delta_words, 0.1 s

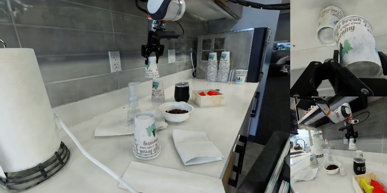R 34 54 828, -15 96 23, -82 1 -57, 66. Camera 302, -2 30 96, 100 6 0

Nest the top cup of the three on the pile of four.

R right 21 down 1 away 34 ccw 1 close 1
